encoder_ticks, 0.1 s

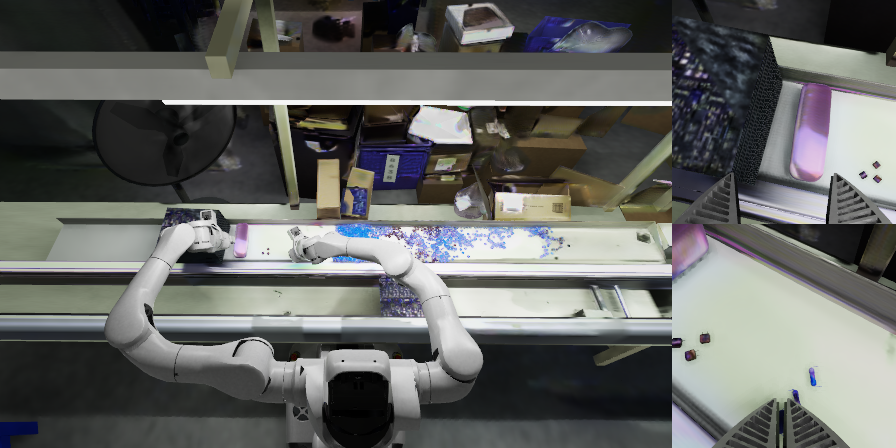R joints 17 9 -120 -59 130 -23 -29, 611 223 29, 46 33 -82, 58 -82 0, 4. L joints -67 88 141 -103 -127 50 43, 552 471 186, 46 10 -88, 20 -98 -1, 71. Camera -174 41 1381, 56 0 -83, 0 -100 0
2244,2148,685,1381,3525,1786,1723,4,1286,3046,3647,879,600,2612,2532,71

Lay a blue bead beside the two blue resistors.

2236,2152,680,1384,3518,1795,1725,19,1286,3046,3647,879,600,2612,2532,72
